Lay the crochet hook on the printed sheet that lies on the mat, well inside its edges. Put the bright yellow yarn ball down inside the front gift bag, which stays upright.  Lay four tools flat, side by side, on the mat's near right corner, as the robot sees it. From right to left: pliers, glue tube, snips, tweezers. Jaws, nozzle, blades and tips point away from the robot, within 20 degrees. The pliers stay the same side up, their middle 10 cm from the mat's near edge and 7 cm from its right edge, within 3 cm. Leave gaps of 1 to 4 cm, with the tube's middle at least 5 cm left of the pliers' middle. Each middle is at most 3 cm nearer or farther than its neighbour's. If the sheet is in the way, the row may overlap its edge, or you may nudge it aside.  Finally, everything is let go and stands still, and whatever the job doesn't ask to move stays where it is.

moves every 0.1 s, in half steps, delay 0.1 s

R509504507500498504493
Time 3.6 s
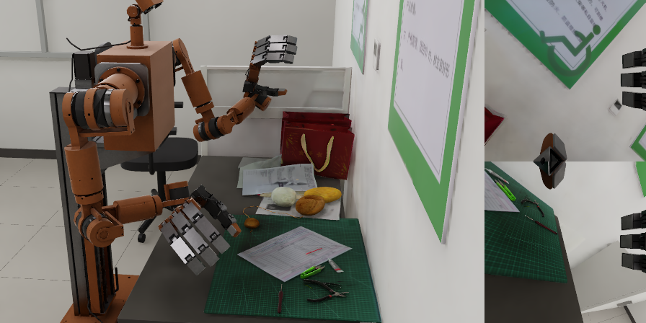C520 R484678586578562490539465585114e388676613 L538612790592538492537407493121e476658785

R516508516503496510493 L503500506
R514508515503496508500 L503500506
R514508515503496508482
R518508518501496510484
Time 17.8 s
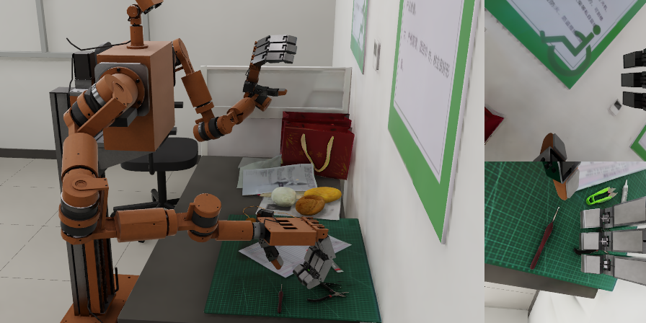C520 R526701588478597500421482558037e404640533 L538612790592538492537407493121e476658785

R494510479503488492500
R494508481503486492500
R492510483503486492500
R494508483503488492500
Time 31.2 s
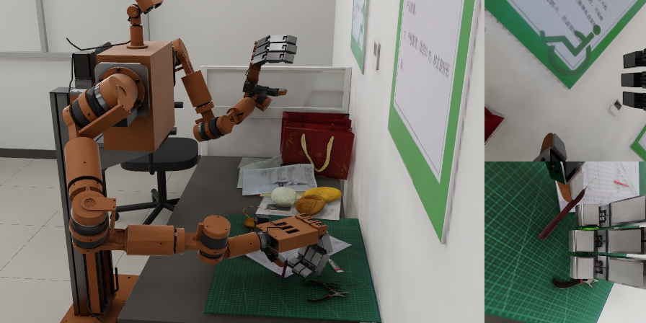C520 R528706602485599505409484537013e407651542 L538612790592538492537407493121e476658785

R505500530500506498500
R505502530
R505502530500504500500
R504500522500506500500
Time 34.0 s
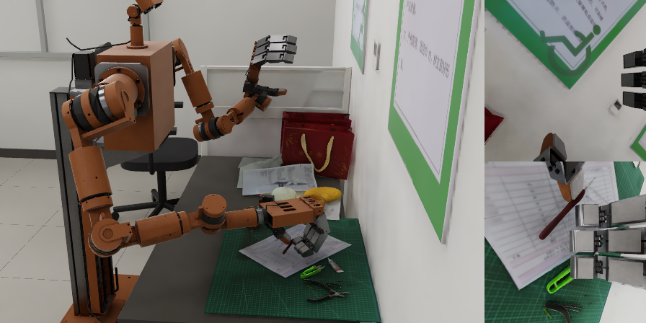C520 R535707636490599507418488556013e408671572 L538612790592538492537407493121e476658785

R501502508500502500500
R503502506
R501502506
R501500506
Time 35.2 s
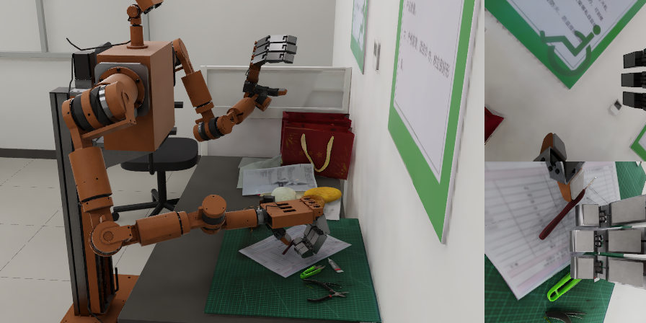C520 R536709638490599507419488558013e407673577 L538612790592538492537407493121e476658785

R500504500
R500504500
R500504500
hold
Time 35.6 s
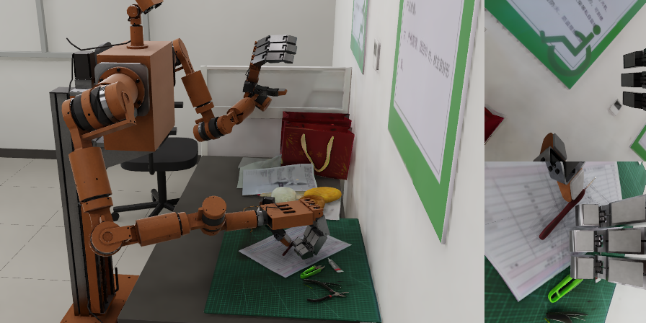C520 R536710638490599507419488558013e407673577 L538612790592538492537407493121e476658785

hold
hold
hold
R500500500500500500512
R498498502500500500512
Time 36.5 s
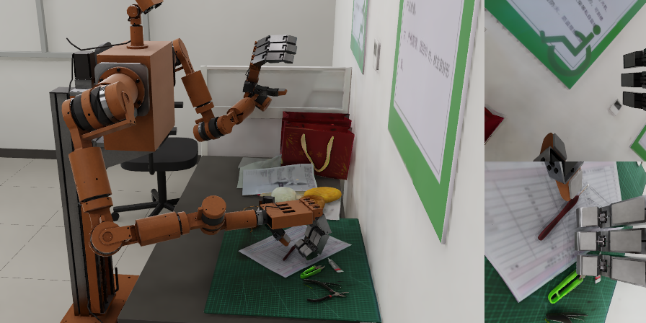C520 R535709638490599507419488558025e407673577 L538612790592538492537407493121e476658785

R500486500
R500480500
R500476500
R500472498
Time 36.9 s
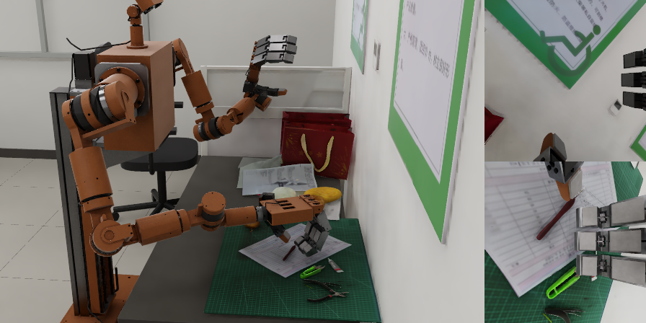C520 R535706638491599507419488558025e408672574 L538612790592538492537407493121e476658785

R500484498
R502496500
hold
hold
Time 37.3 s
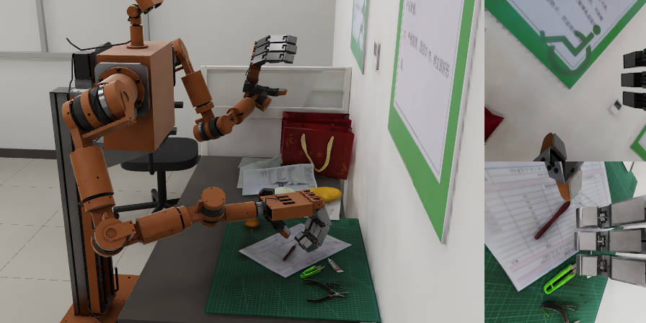C520 R535703638491599507419488558025e409671573 L538612790592538492537407493121e476658785

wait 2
R503500490500506500500
R508498479500512500500
R509498475500516500505
R509500475498516500505
R509500475498516500500
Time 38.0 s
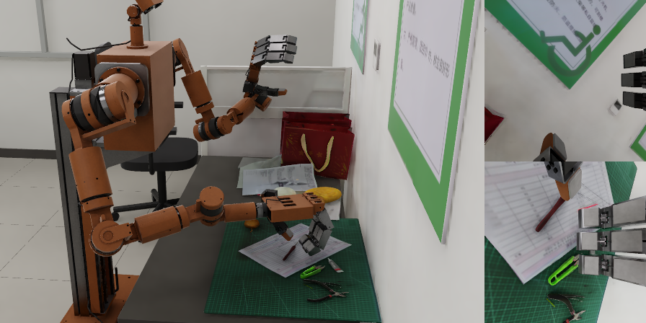C520 R537703634491599507425488565029e407673576 L538612790592538492537407493121e476658785

R511500475498516500500
R508500483500512500500
R508498483500512500505
R510498477498514500500
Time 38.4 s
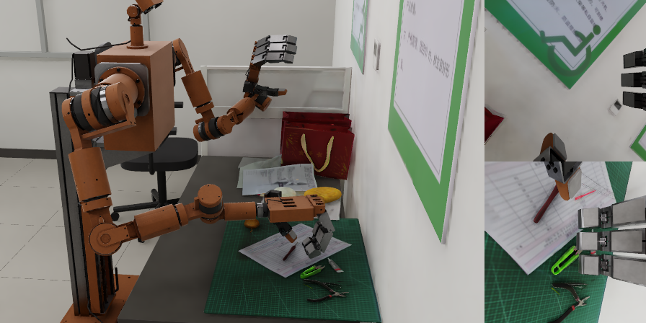C520 R539703629492599507432489572032e406674582 L538612790592538492537407493121e476658785

R509498473498516500500
R509498473500516500500
R508500479500514500500
R510500481498514500500
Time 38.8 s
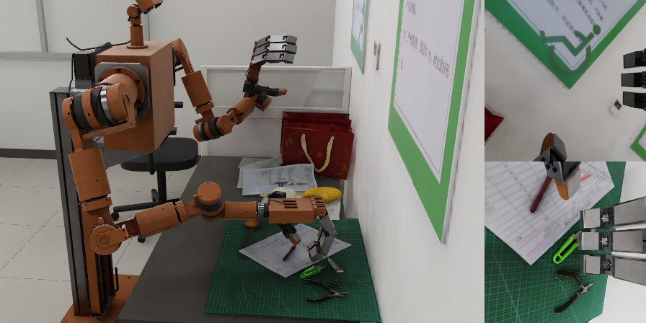C520 R541702624493600507440490579034e405676589 L538612790592538492537407493121e476658785

R510500477498514500500e505504526
R511498475500516500500e507502523
R511498473498516500500
R508498479498514500500
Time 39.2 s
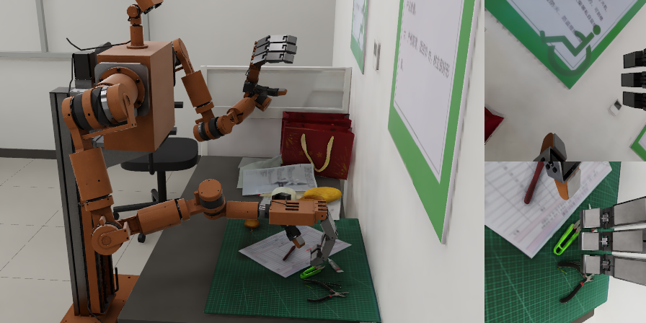C520 R543702618494600507450491586034e406677595 L538612790592538492537407493121e476658785

R510498479500514500507
R511498477500514500507
R511500473498516500500
R511498475498516500500
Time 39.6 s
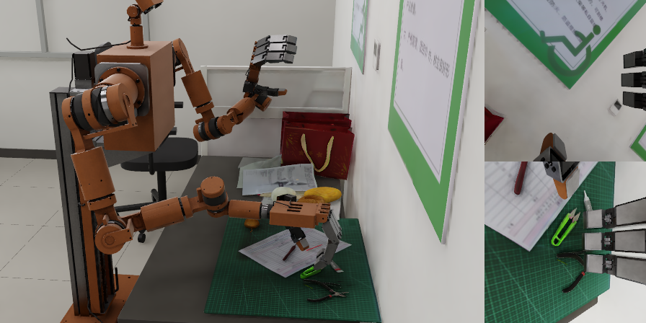C520 R545702614494600507458491590041e407677600 L538612790592538492537407493121e476658785

R508498479498514500500
R508500479498514500500
R510502477498514500500
R511500475500516500500
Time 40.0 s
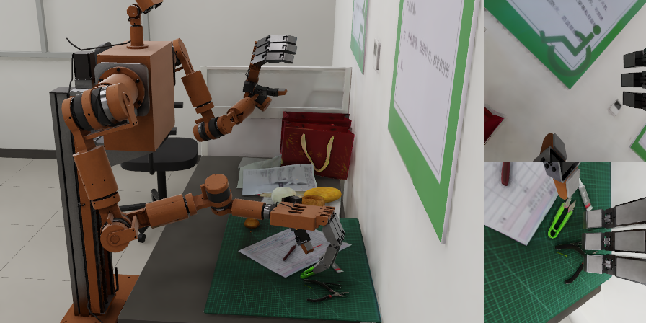C520 R547702609495600506468493595041e410677605 L538612790592538492537407493121e476658785

R513500472500516500500
R510500479498512500500
R510502479498512500500
R510502477498516500500
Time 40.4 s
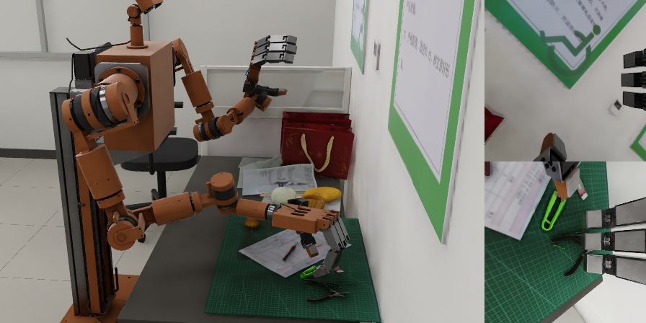C520 R549702604495600506478493597041e414676608 L538612790592538492537407493121e476658785

R511502475498516500500
R511502475498516500500
R510502477498514500500
R510502477498514500500
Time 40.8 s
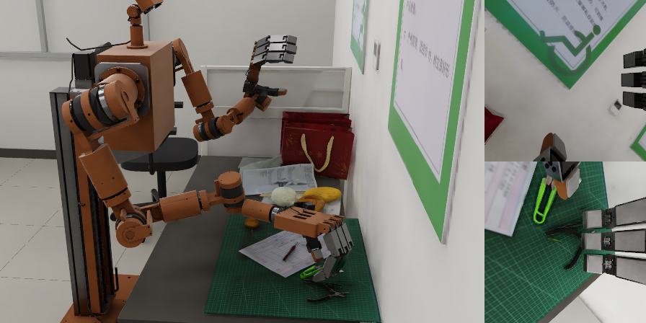C520 R551703598496600505490494599041e418675611 L538612790592538492537407493121e476658785

R511502477500514500500
R511502475500516500500
R511504475498516500500
R510502479498514500500
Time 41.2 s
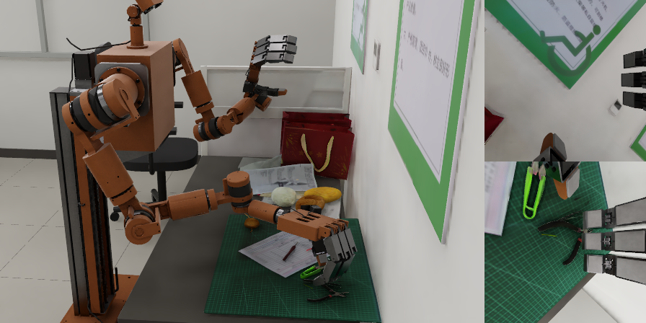C520 R553704593496600505501495600041e424673613 L538612790592538492537407493121e476658785

R510502479498514500500
R511502477498514500500
R511502475498514500500
R511502477500514500500
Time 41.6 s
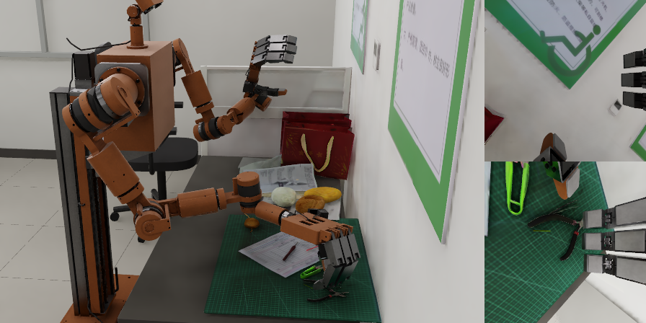C520 R555705588496600504512496599041e431671615 L538612790592538492537407493121e476658785

R510502479500512500500
R507498487498508500500
R505500489498508500500
R507502487500508498500
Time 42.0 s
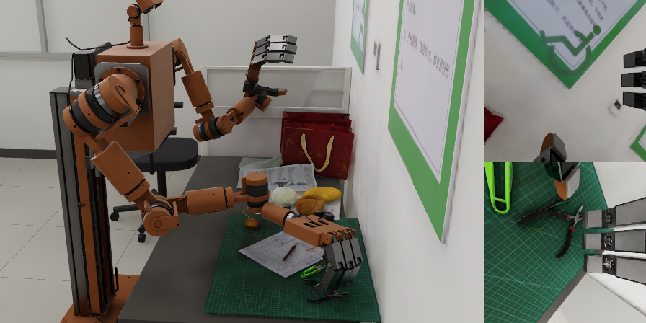C520 R557705585496600504519497598041e435669616 L538612790592538492537407493121e476658785

R506502485500508500500
R505502487498508500500
R507500489500508500500
R505500489500506500500
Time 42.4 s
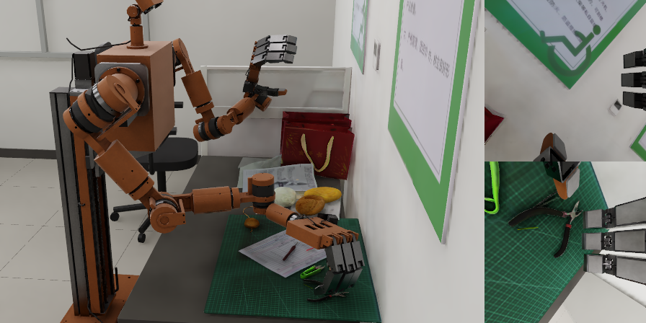C520 R558706582497600504525497597041e440667616 L538612790592538492537407493121e476658785

R505498491500506500500e517492490
R503500492e517492490
R505500493500504500500
R503502492498504500500
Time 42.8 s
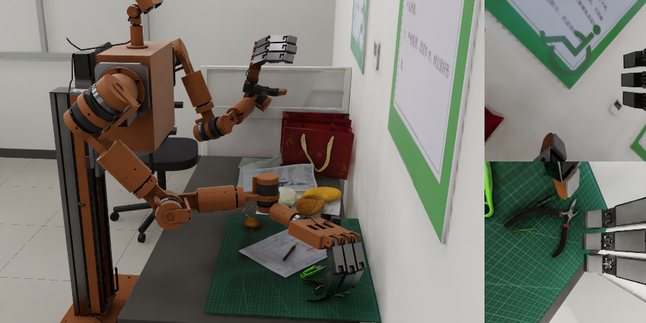C520 R559706580497600504528497596041e443665615 L538612790592538492537407493121e476658785

R503500494498504500500
R502500496
R502500496500504500500
R502500496
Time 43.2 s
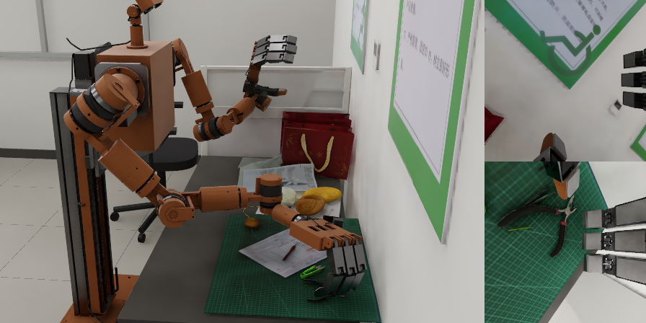C520 R559706579497600503531498595041e445664615 L538612790592538492537407493121e476658785

R504498496
R504500496500502498500
R504500496500504498500
R502500496
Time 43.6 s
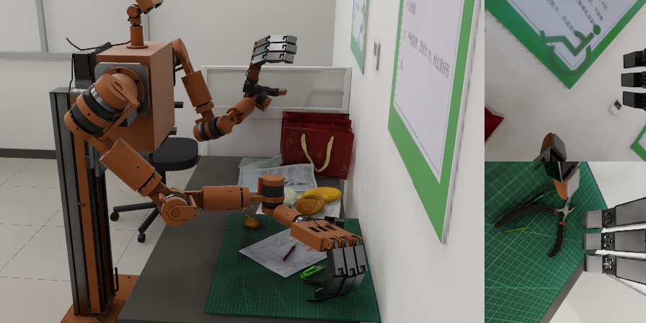C520 R560706578497600503533498594041e446663616 L538612790592538492537407493121e476658785

R502500496500504500500
R502502496
R504500496e513494491
R504500496500502500500e511494491
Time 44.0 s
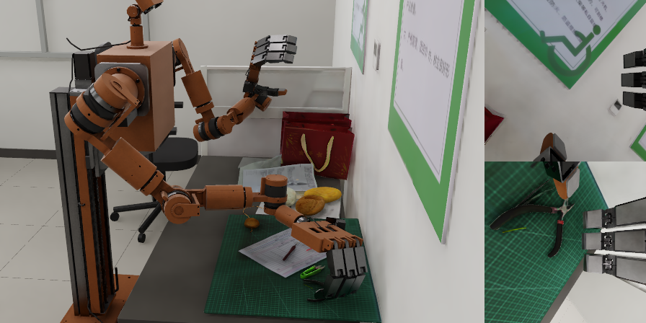C520 R560706577498600503535498594041e448662616 L538612790592538492537407493121e476658785

hold
hold
hold
hold
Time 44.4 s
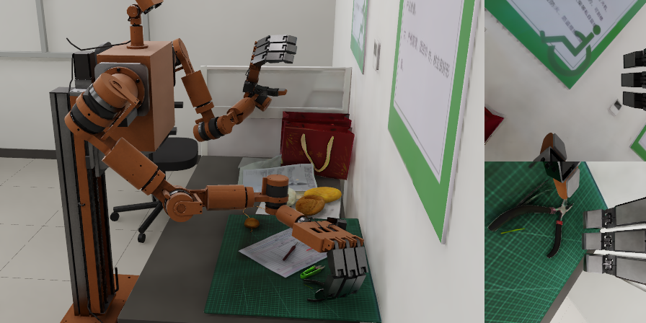C520 R560706576497600503535498593041e450661615 L538612790592538492537407493121e476658785

hold
R500504498500502500500
R502510498
R502512498500504502500
R502510498
R502506498
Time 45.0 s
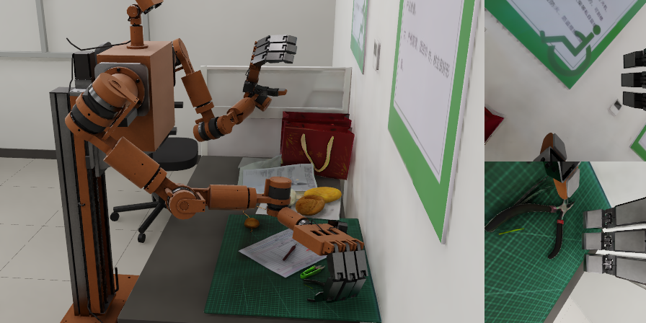C520 R560708576497600503537498593041e451660616 L538612790592538492537407493121e476658785

R500508498
R500508500500502500500
R500506500
R500504500
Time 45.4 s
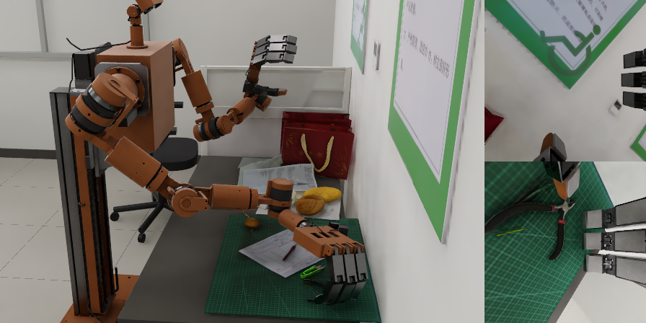C520 R560710575497600503538498592041e453659616 L538612790592538492537407493121e476658785

R500504498
R500506500
R500506500
R500506500
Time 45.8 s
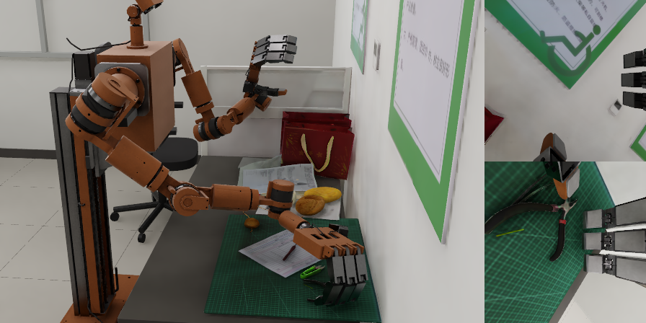C520 R560711575497600503538498592041e453658616 L538612790592538492537407493121e476658785

R500504500
R500504500
R500506500e510494497
R500506500e510494497
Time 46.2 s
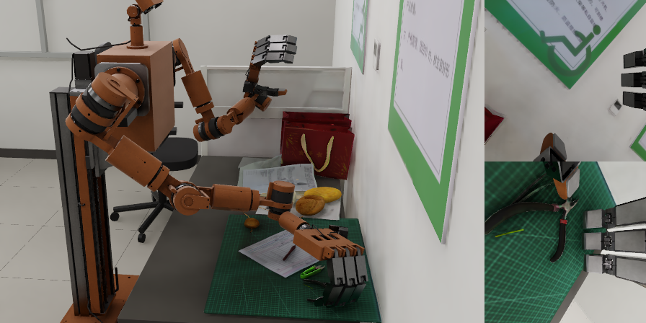C520 R560712575497600503538498592041e454658616 L538612790592538492537407493121e476658785

R500506500
R502506500
R500504500
hold
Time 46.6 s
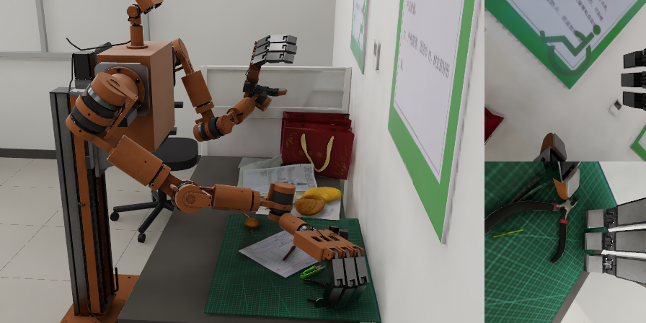C520 R561712575497600503539498592040e455657616 L538612790592538492537407493121e476658785

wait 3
R500504502502502500493e506494503
R500504502504502500493e506496501
R500504502
R500504500502500498500
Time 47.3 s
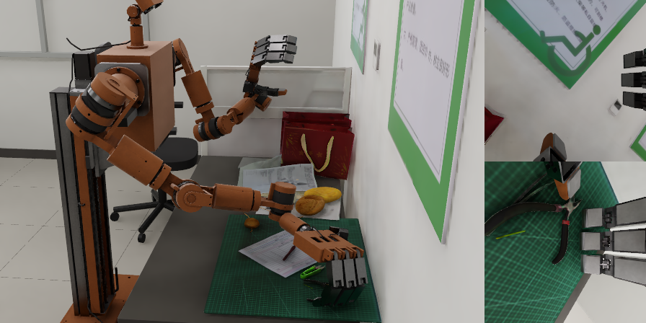C520 R561713575497600504539497592034e455657616 L538612790592538492537407493121e476658785

R500506502504500498492
R500506502504500500491
R500506500504500500500
R500506500
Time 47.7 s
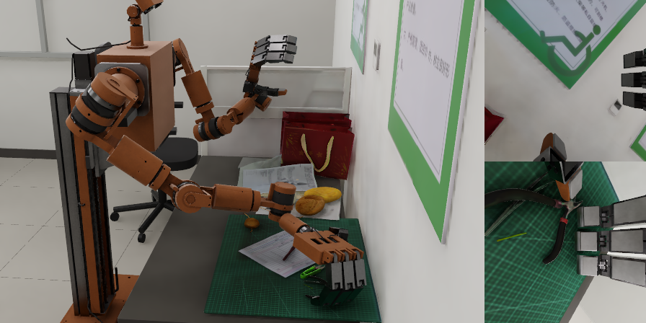C520 R561714576498600507539494592024e455657616 L538612790592538492537407493121e476658785

hold
R500500502
R500502502502500502494
R500504504502500502494
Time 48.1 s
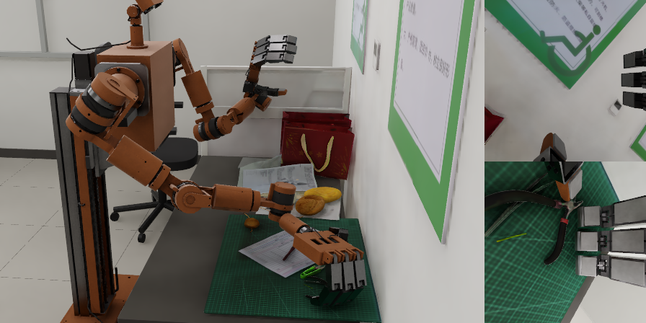C520 R561714576499600507539494592021e455657616 L538612790592538492537407493121e476658785

R500502504
hold
hold
hold
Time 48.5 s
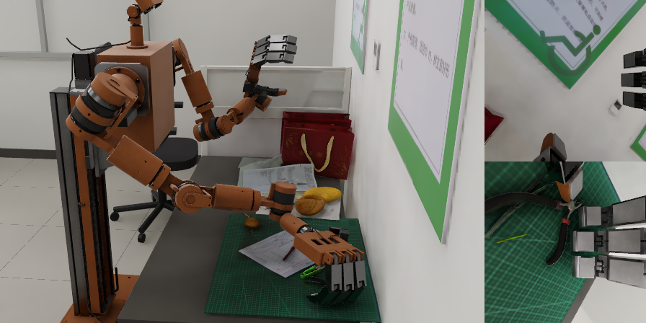C520 R561714576499600508539493592018e454658616 L538612790592538492537407493121e476658785

hold
R488500501
R480500502
R472502503500498500500
R470502503500496500500
R468504502
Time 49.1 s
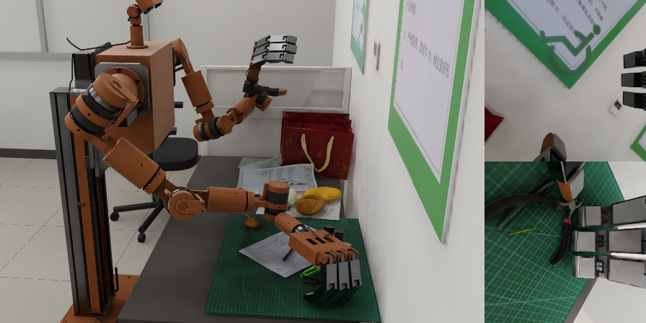C520 R557714578499600509538492592018e449662615 L538612790592538492537407493121e476658785

R468502502498498500500
R474502501
R473504497500498502500
R473500493
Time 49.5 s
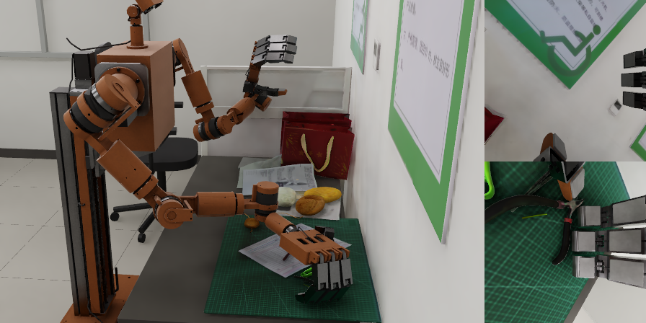C520 R552714578499600509536492593018e442666614 L538612790592538492537407493121e476658785

R469502491500498502500
R469502491
R475504493
R477502490
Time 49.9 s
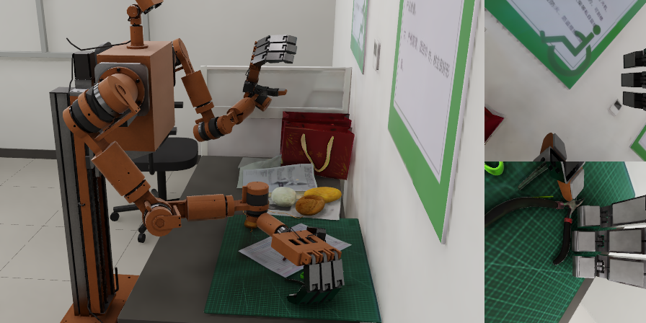C520 R546714577499600509535492593018e434670611 L538612790592538492537407493121e476658785

R474502487
R474502483
R474502483
R474502483
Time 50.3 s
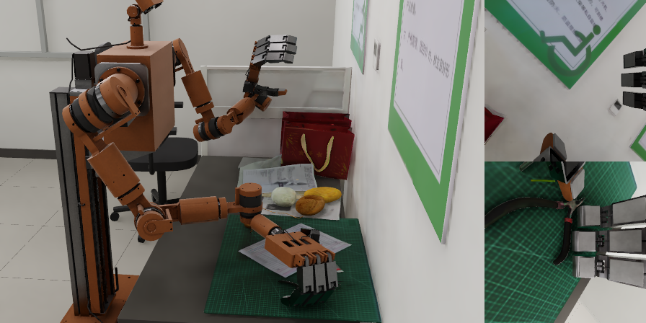C520 R542714575499600509535492593018e430672610 L538612790592538492537407493121e476658785

R476502483498498500500
R474502483
R474502483
R474502485
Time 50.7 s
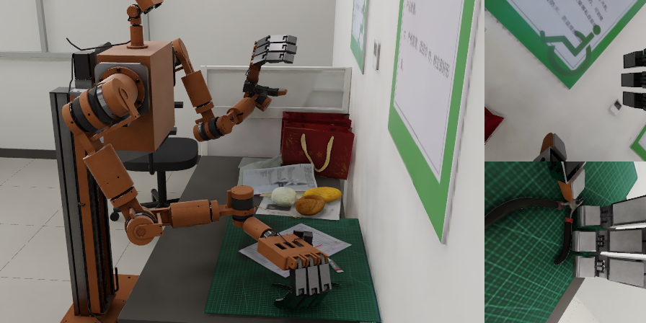C520 R536714571499600508534493594018e423674607 L538612790592538492537407493121e476658785

R476502485
R483502490
R485502492
R485502490
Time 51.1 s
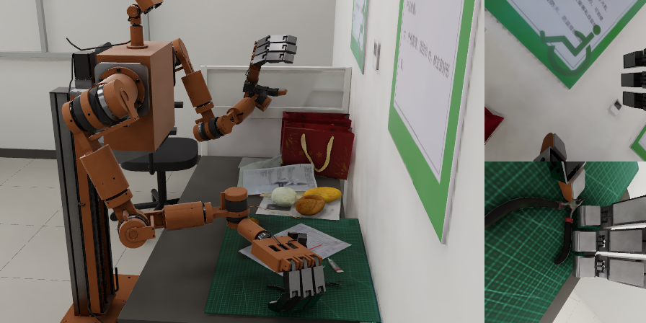C520 R533714569499600508534493594018e420675605 L538612790592538492537407493121e476658785

R485502488
R485502490
R485502492
R487502491
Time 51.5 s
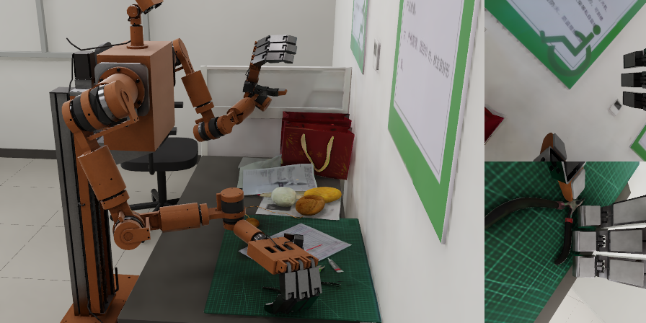C520 R531714567499600508534493594018e417676604 L538612790592538492537407493121e476658785

R487502493
R489502493
R489502493
R491502495
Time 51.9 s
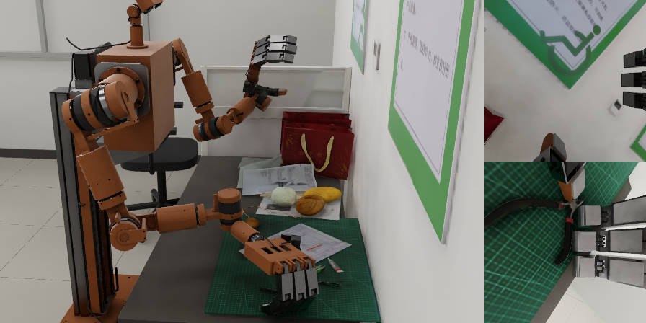C520 R529714566499600508534493594018e415676603 L538612790592538492537407493121e476658785

R491502495
R494502497
R494502497
R494502497
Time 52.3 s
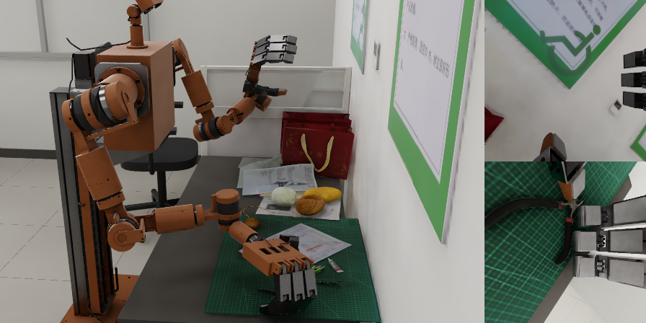C520 R528714565499600508534493594018e414676602 L538612790592538492537407493121e476658785

R491502495
R493502495
R494502497
R494502497
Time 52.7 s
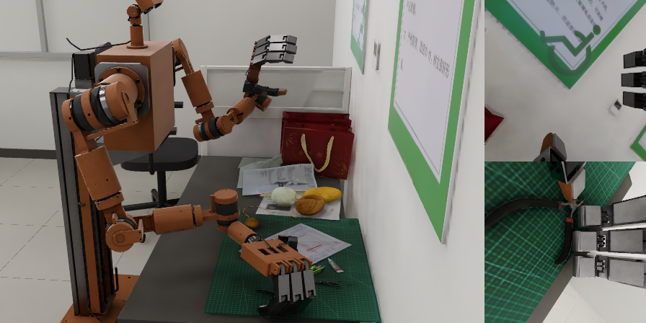C520 R527714565499600508534493594018e413676602 L538612790592538492537407493121e476658785

R491502495
R491502495
R494502497
R494502497
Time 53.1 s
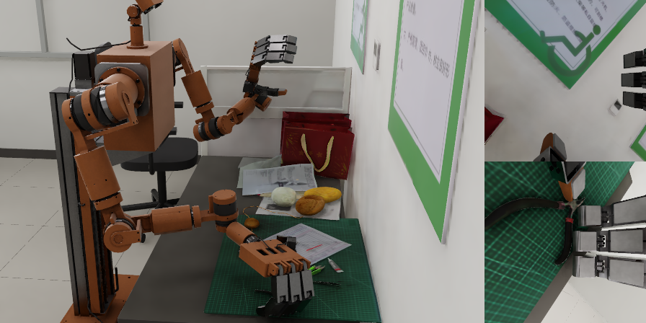C520 R526714564499600508534493594018e412676601 L538612790592538492537407493121e476658785

R494502497
R496502496
R496502498
hold
